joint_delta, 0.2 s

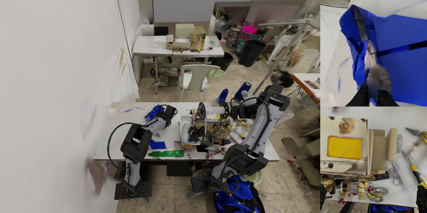R joints -41 90 110 -89 -17 -37, 271 -386 306, 45 1 -89, -2 -100 -2, 94. L joints -34 110 73 -18 -33 38, 439 38 94, 70 18 -69, -59 -40 -70, 9. Camera -115 58 895, 63 -3 -78, -7 -100 -2

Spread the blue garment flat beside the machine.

L506510527477512504491
